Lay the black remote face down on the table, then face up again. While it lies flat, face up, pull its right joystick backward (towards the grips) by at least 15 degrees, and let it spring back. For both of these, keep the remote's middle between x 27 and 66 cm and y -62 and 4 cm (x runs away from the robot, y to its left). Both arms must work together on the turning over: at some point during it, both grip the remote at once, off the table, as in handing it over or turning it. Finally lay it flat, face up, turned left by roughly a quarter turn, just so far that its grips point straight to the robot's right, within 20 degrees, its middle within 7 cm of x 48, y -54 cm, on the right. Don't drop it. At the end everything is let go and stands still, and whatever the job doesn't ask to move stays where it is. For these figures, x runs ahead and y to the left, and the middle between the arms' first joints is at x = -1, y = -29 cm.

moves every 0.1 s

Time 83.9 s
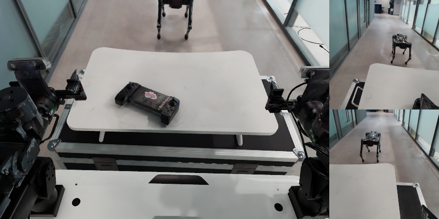C549 R582602363500513599600498501088 L436595364502501600600492498088

L512505506498507504500
L523509512496513508500
L530508515496518511500
L531505515498519511500
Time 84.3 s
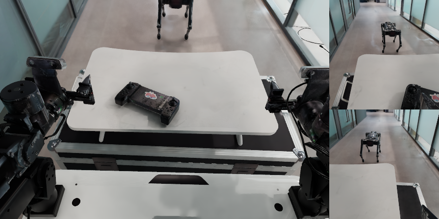C549 R582602363500513599600498501088 L443602368517511598599500483088

L530502515499519511500
L529500514499519511500
L529501514499519511500
L528504513498519511500
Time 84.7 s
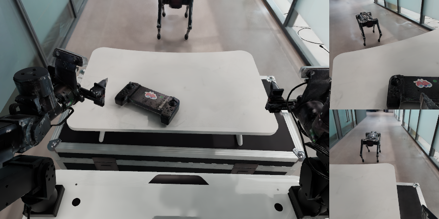C549 R582602363500513599600498501088 L454606374537522590591511460088

L527506513498519511500
L527506512498519510500
L526508511498519510500
L525508511497519511500
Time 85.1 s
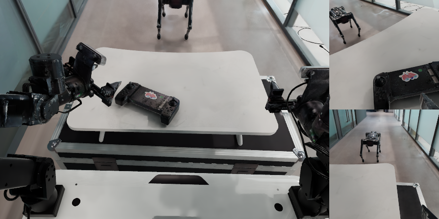C549 R582602363500513599600498501088 L463610379553533578577518439088

L524510510496519511500
L523513509496519511500
L522515507495519511500
L521514507495520511500
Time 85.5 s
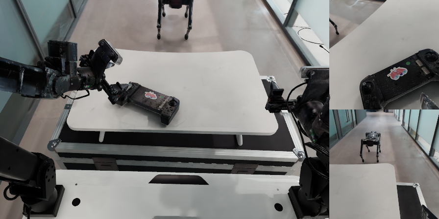C549 R582602363500513599600498501088 L471615384564547561558523422088

L520514506495520511500
L520515504495520510500
L519515503494520510500
L518515503494520510500
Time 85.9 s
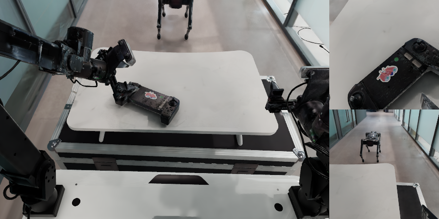C549 R582602363500513599600498501088 L478621388568560542535523409088

L517515502494519510500
L516516501494519510500
L515516501493520510500
L514516500493520510500
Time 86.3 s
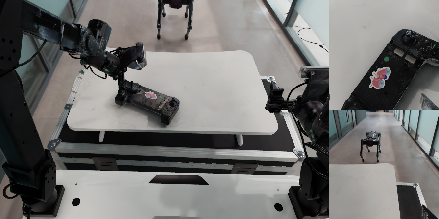C549 R582602363500513599600498501088 L484627391566572521510519402088

L513516499493519510500
L511516499493519510500
L510516499493519511500
L508516498493519511500
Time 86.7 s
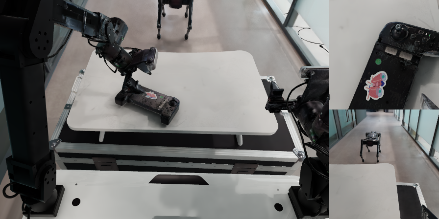C549 R582602363500513599600498501088 L489633394559581500485511402088

L504510495495512507500
L502509495495511506500
L504508498495511506500
L503510498495511506500
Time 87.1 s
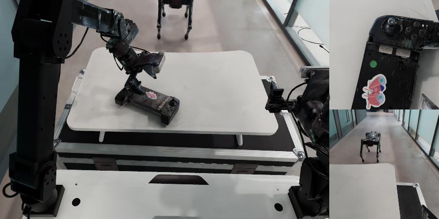C549 R582602363500513599600498501088 L491637394550585488470504405088

L501505495496507504500
L501503495497507503500
L502504497497507504500
L502506497496508504500
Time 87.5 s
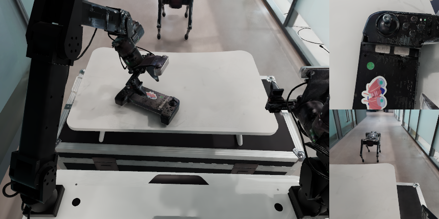C549 R582602363500513599600498501088 L492640395545588482462500408088

L502506495495508504500
L501505496495507504500
L499502496497505503500
L499499494498502502500
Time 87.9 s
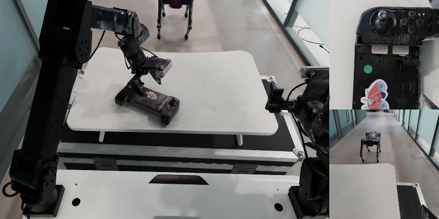C549 R582602363500513599600498501088 L493642395539589476455496411088

L499498495
L499498496
L499497497
L499496497
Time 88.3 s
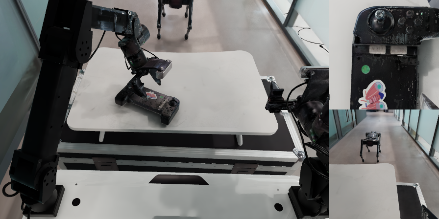C549 R582602363500513599600498501088 L492643394539589475455495411088

L500497497
L500497499
L500497500
L501498499
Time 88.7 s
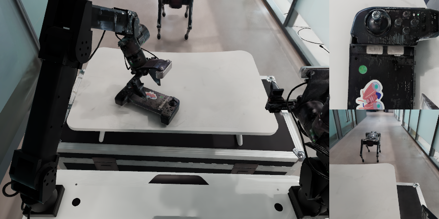C549 R582602363500513599600498501088 L492642394538589475455494411088

L501498500
hold
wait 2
L503505496499501499500
L505510493
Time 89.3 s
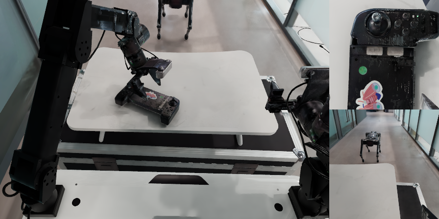C549 R582602363500513599600498501088 L493643393539588474455494411088

L506515493
L506515495
L504511498
L502511499
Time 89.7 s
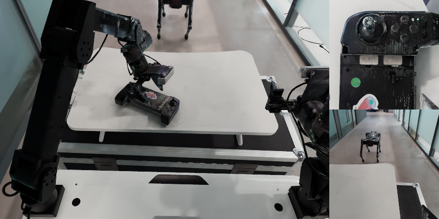C549 R582602363500513599600498501088 L494646391539588474454495411088

L502512498
L502513497
L502512497
L502511498
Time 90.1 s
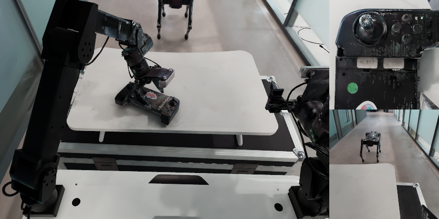C549 R582602363500513599600498501088 L495649391539588475454495411088

L502512498
L501513497
L501510498
L501506499
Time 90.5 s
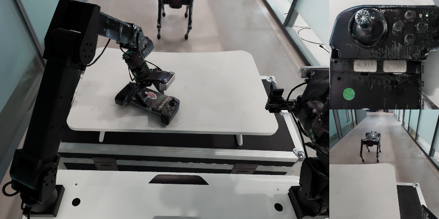C549 R582602363500513599600498501088 L495651391539588475454495411088

L500505499
L500504499499500499460
L500504499499500499460
L501504499499500500460
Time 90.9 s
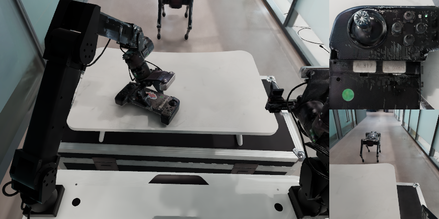C549 R582602363500513599600498501088 L495651390539588474454495411079

L501504499499500500460
L500504499500500500460
L499504499
L499503499
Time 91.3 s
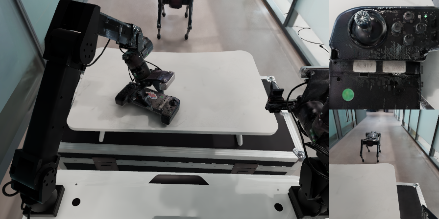C549 R582602363500513599600498501088 L496651391541587474454495411079

L499504499
L499504500
L499503500
L499503499
L499503500
L499503500
L499503500
L499503500
L499503500
L499503500
L499503500
R492502504497498505500 L499494500500500501490
R484503508495496509500 L499485500
R481499511495496512500 L500476500494495498490
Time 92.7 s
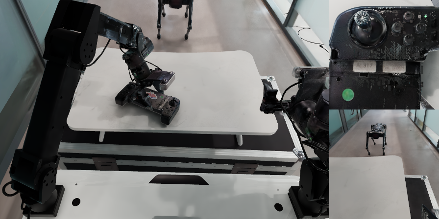C549 R578606364494520598600504505088 L496651390540588473454494411079

R481493512497497514500 L501466501488489495490
R481494512497497514500 L504465501485485490490
R482495511497496514500 L505469500483484489490
R482495511496496514500 L506472499482484489490
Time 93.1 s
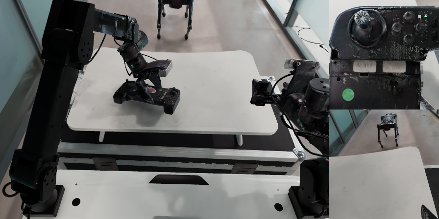C549 R571607368485527595597521509088 L496643391550581468469482407079

R479495512496495514500 L507472499483484488490
R479496512496495514500 L508471500483483487490
R479496512496495514500 L508471501483483487490
R479495511496495514500 L508470501482483487490
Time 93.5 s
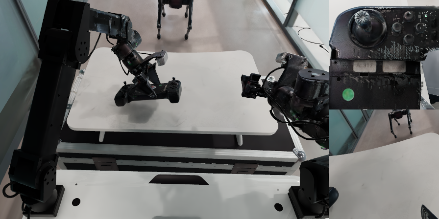C549 R563608372474532591592537513088 L497638392563569466484468407079

R479495511495495515500 L508471501482483487490
R479496511495495515500 L508471502482483486490
R479496511495495514500 L509470504483483486490
R480496511496495514500 L509468506484483485490
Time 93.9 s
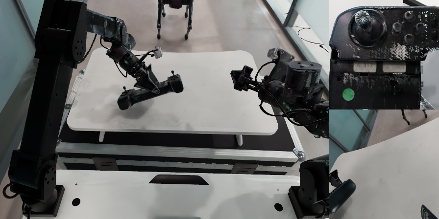C549 R556610375463535586584553514088 L498636392576556467499450413079

R480496511496495514500 L509466506484483485490
R480496511495495514500 L510464507484483485490
R480495511495495514500 L510464508484483485490
R480496511495495514500 L509465509484483484490
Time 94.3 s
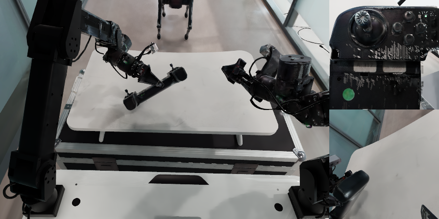C549 R549611379453536580573567513088 L500632393586544475511435425079

R480496511495495514500 L508465509485484484490
R480496510495495514500 L508465510485484483490
R480496510495494514500 L508464510485485483490
R480496510495494514500 L508464511486486483490
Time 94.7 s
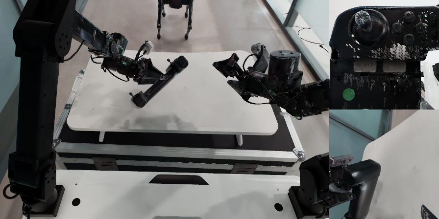C549 R542612383442534574560579510088 L501629396594531489520420443079

R481496510495495514500 L507464510486487483490
R482496510495495514500 L507465509487487484490
R481496510495495513500 L507465509488488484490
R481495509495494513500 L507467509489489486490
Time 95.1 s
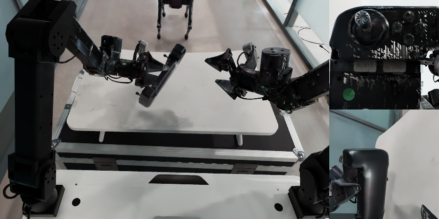C549 R535613386432530567546589506088 L503625398598517505517408464079

R482496509495494514500 L506470511489488488490
R482496509494494514500 L506474512489487489490
R483496509494495514500 L505477512489486489490
R483495509495495514500 L505479512489485489490
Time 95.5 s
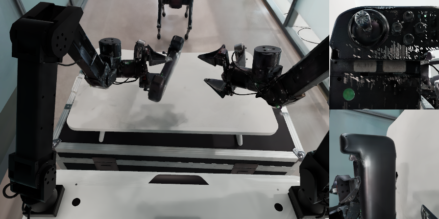C549 R529614390423524560530595500088 L506621401598508520511402485079

R483496508495495514500 L505480513489485490490
R483496508495494513500 L505480515490485490490
R484495507495495512500 L505480515492486490490
R489495505497496509500 L503480512496490492490
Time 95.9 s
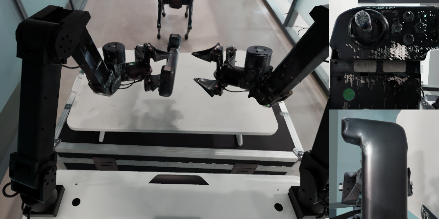C549 R523614392417517553516599493088 L508620404593506536504400505079

R492495503498497507500 L503481511499492493490
R494496503499498506500 L503481511500494494490
R494496503499498505500 L503480513501494495490
R494496503499498504500 L504480512502495495490
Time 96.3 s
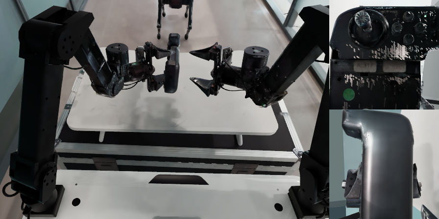C549 R521614393415513551509599490088 L509620406590505542500401512079

R494496502499498504500 L504480513502495495490
R495498502499498505500 L505481512502495495490
R496497502500499504500 L503481511503496495490
R497496501 L501481508504497496490
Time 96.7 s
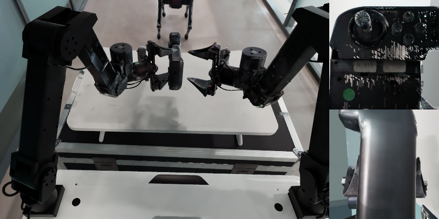C549 R519614394414510549505599488088 L511620408589506546498401516079

R498495501 L499480507505498497490
R499497501 L499480506506499497490
R500497501 L500480505506499497490
R500497501 L500479505507499497490
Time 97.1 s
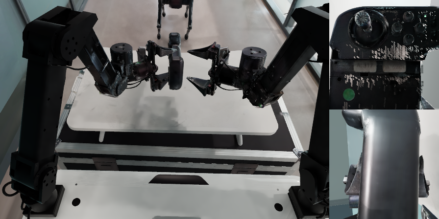C549 R519614394413510549505599489088 L511620408588505547497401516079

R500498501 L499481505506499497490
L499485504504500498490
L500493501
hold
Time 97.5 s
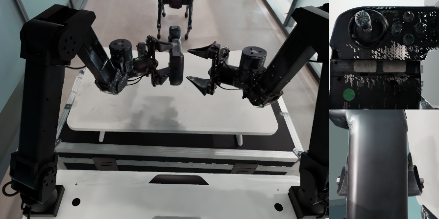C549 R519614394413509549504599489088 L511615409588501547495401512079

hold
hold
R495501503500499500500
R489503506
R485504505
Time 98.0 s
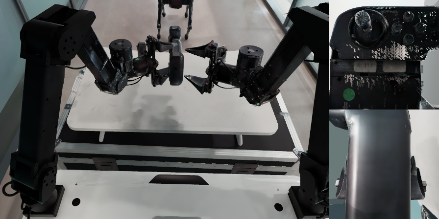C549 R516614396413508548504599490088 L511615409588501547495401512079

R486504504
R492503503
R493503502
R492504502
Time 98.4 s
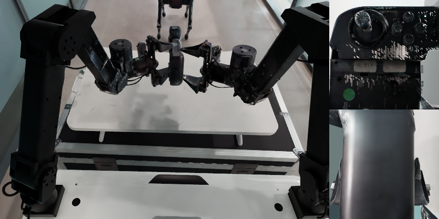C549 R513614397413508548504599490088 L511615409588501547495401512079

R491504502
R493504502
R494503501
R493503501
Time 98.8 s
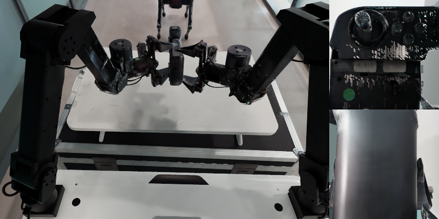C549 R510614397413508548504599490088 L511615409588501547495401512079

R493503501
R496503501
R499503501
R500503501498500499460
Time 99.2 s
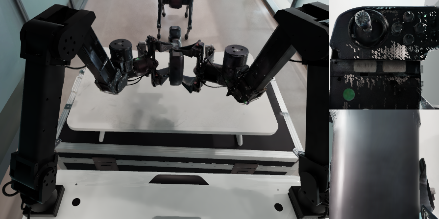C549 R508614397413508548504599490088 L511615409588501547495401512079

R500503500498500499460
R500502500499500500460
R500501500499500500460
R500501500499500500460
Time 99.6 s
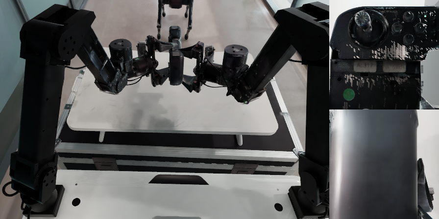C549 R508615397413509548504599489079 L511615409588502547495401512079

hold
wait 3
L500499501501500500514
L500499500501500500509
L500500500501500500507
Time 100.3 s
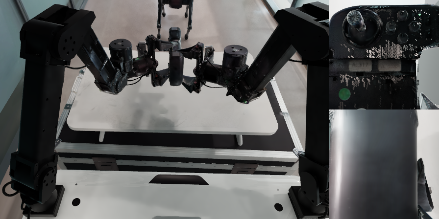C549 R508616397413510548505599488079 L511615409588501547495401512087

hold
hold
R500498500
L490500496
L481500491
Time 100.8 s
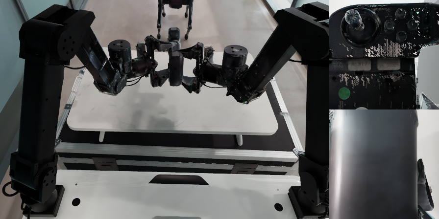C549 R507615396412510546505599488079 L510615408589501547495401511088

R504500502501501494490 L471501487500500502500
R510502505501502488490 L465502487500499504500
R511503505501502486490 L468503489500499505500
R505495501505498485490 L470513486497501512500
